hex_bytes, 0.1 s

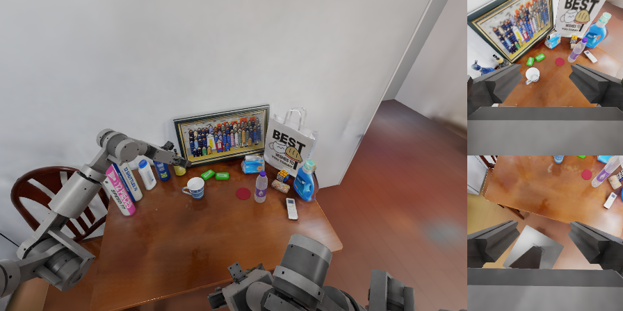R -5 652 197, -21 90 37, 88 0 48, 74. L -218 645 659, 37 76 54, 83 -1 -56, 74. Base. Camera 1082, 0 69 73, 100 1 0

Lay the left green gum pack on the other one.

80080080080080080000080080080080080080001083D7ED801
